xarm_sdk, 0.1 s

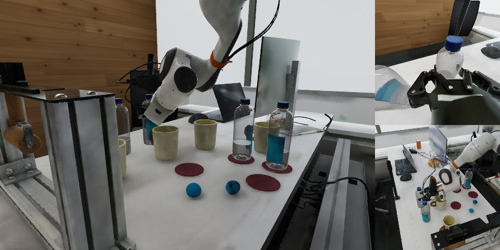R 815 -177 115, 82 -35 -46, -39 -92 0, 66. Camera 169 416 303, 59 -77 -25, -79 -61 0
arm.set_servo_cartesian([814.8, -176.5, 115.4, -179.7, -62.6, -23.3])
arm.set_gripper_position(634)

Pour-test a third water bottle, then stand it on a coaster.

arm.set_servo_cartesian([799.6, -176.8, 152.7, -181.7, -63.8, -22.8])
arm.set_gripper_position(429)
